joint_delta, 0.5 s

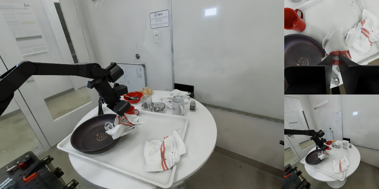R joints -10 127 108 -53 2 6, 497 -89 208, 30 -8 -95, -27 -96 0, 7. Camera 134 -527 554, 70 57 -43, 57 -81 -14

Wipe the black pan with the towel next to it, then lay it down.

R722368275591523563493
